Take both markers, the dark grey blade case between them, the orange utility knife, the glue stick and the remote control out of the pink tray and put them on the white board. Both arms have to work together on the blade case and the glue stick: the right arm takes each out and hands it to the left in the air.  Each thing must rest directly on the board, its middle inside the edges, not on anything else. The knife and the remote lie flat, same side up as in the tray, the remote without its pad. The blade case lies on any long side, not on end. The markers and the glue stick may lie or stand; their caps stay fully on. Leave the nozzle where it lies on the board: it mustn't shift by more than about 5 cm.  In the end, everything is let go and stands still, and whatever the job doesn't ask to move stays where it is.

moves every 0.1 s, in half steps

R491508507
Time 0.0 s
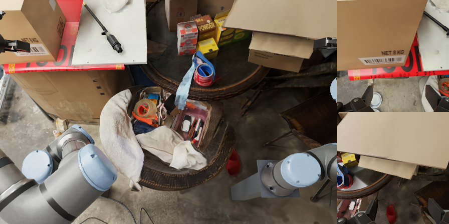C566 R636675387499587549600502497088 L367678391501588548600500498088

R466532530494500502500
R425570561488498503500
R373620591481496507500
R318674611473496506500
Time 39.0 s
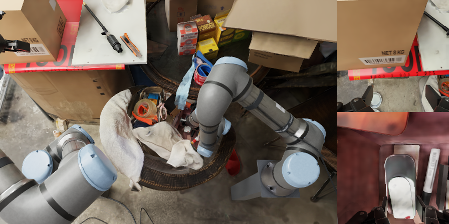C566 R527853378479598506594522473051 L367678391501588548600500498088

R499484492
R498490496
R498494498
R498496500
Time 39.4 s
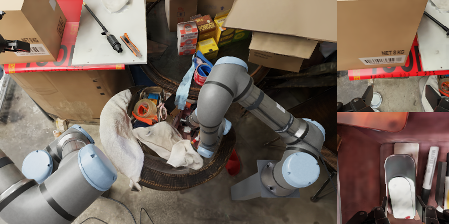C566 R527852377479598506594522473051 L367678391501588548600500498088

hold
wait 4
R501484490500494498490
R501444464499480490490
R509394428497460482490
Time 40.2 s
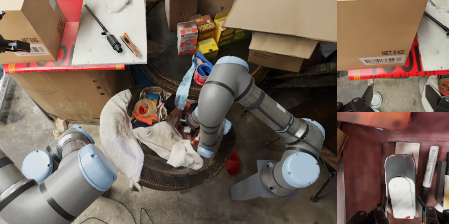C566 R527849376480598506595520475051 L367678391501588548600500498088

R524354395498444476490
R539340380498438472490
R544360391498444476490
R538402420497460482490
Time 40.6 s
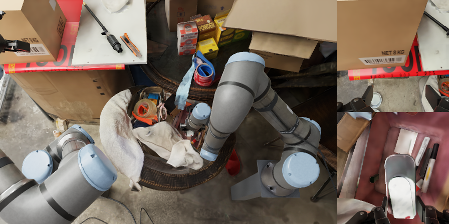C566 R529831363490599501599510498051 L367678391501588548600500498088

R528440450499474490490
R516470473498486494490
R509486487500494498490
R504494494
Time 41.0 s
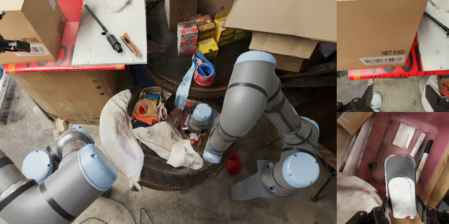C566 R532826359493600500600507506051 L367678391501588548600500498088

R502498496
hold
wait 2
R479484509500500504490
R430440531499502512490
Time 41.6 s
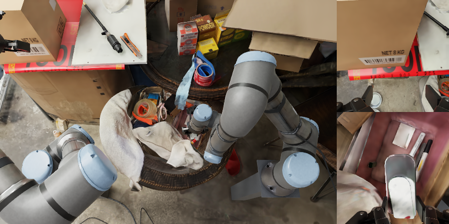C566 R532825359493600500600507506051 L367678391501588548600500498088

R361366562498504526490
R297266596499506542490
R326290584499506538490
R373334563500504528490
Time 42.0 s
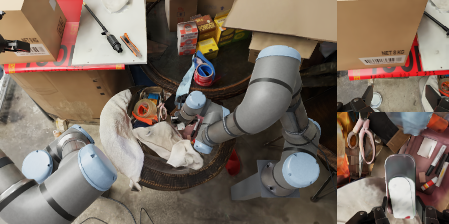C566 R512805367480598500598520504051 L367678391501588548600500498088

R364264577501504536490
R400314559502502528490
R378202582503502540490
R409258564504502532490
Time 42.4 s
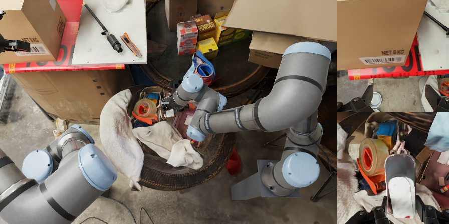C566 R498780375467594501594533503051 L367678391501588548600500498088

R434312547502502524490
R440238554504502532490
R457294539502502524490
R463208545506502532490
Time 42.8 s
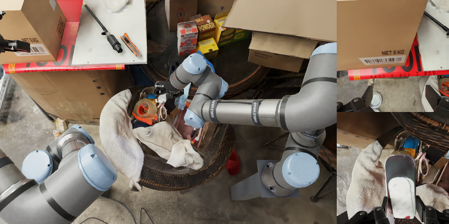C566 R490752382456590503590544503050 L367678391501588548600500498088

R478270532504500526490
R490240529506500528490
R500276522504500524490
R503332514503500518490
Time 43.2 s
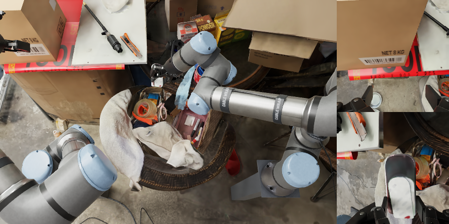C566 R488723385446584505584554504050 L367678391501588548600500498088

R503390510501500512490
R504440504502500506490
R502470504
R500484502
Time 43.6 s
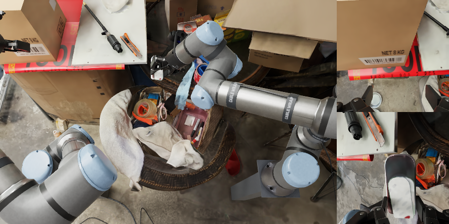C566 R488713386443582505582557504050 L367678391501588548600500498088

R500492502
R500496502
hold
hold
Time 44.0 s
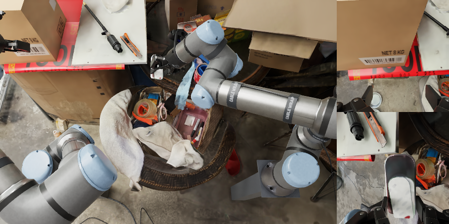C566 R488712386442582505582557504050 L367678391501588548600500498088

hold
R496500504
R487498517
R469492538500500496490
R451490563498498494490
R434486587499498490490
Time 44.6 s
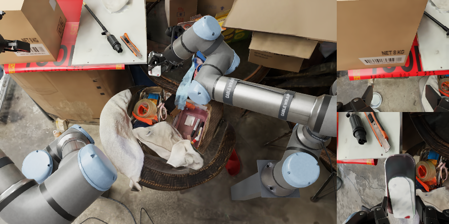C566 R485710390443582505582557505050 L367678391501588548600500498088

R420484611499498488490
R410486632499498486490
R407490648499496486490
R408496662497496484490
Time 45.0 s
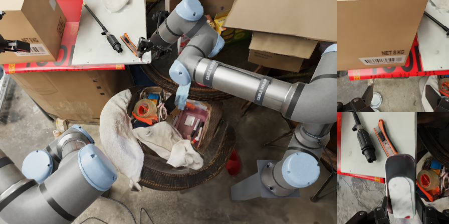C566 R475708405448585505585552505050 L367678391501588548600500498088

R416504670497496484490
R425514673495496484490
R438524670495496484490
R452534665495496486490
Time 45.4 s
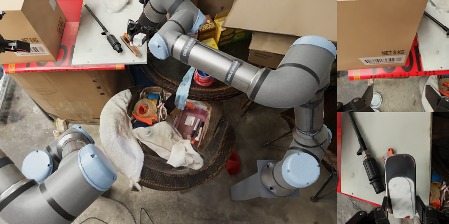C566 R465708426453588503588546506050 L367678391501588548600500498088

R465540654495496486490
R478546639495496488490
R489546622495496488490
R499546602495496490490
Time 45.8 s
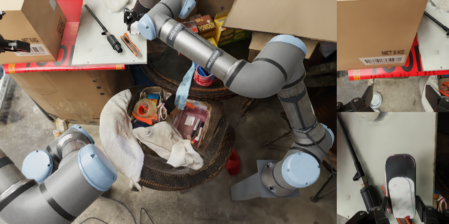C566 R462713444458591501591542507050 L367678391501588548600500498088

R502540580495496492490
R504534556496498494490
R504524534
R503518518
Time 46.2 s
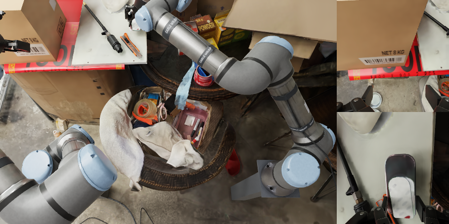C566 R462716452461592499592539507050 L367678391501588548600500498088

R501512510
R500510504
R500508502
R498506500
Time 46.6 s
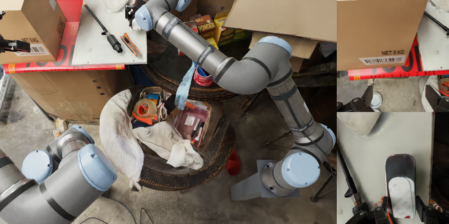C566 R463717452461592499592539507050 L367678391501588548600500498088

R498506500
R498504500
hold
hold
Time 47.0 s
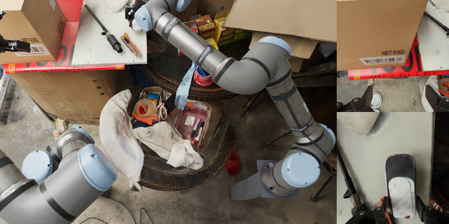C566 R462718453461592498592539507050 L367678391501588548600500498088

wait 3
R500510498
R500520498
R500522500
R500522500
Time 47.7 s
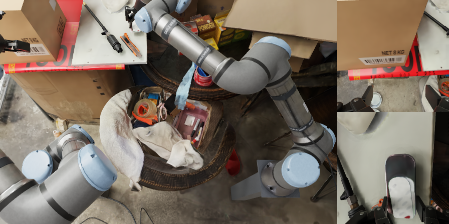C566 R462720452462592498592538507050 L367678391501588548600500498088

R500516500
R502510500
R502508500
hold
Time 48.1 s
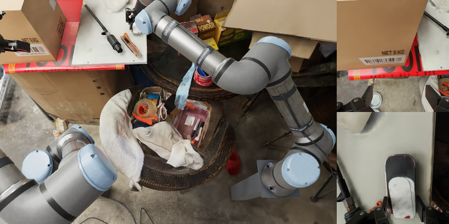C566 R462722452462592498592538507050 L367678391501588548600500498088

hold
R502496500500500500514
R502496500500500500512
R502496500500500500512
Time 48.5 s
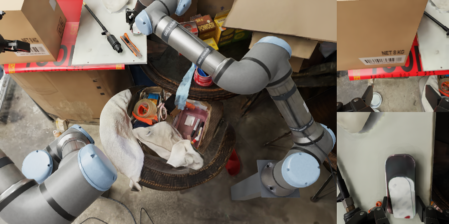C566 R462723452462592498592538507051 L367678391501588548600500498088

R502494500500500500512
R502488500500500500511
R504482500
R506472500
